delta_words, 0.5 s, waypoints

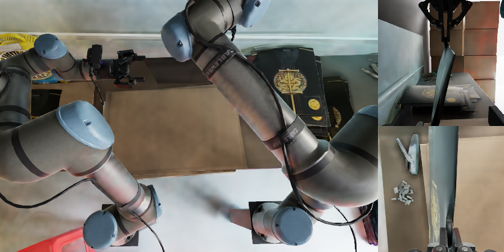R 27 599 474, 0 100 0, 2 0 -100, 9. L -164 694 471, 100 0 2, 2 0 -100, 87. Camera 1002, -1 94 34, 100 1 0

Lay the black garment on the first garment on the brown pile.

R right 0 close 9 L right 22 down 71 near 1 tipaway 0 open 1
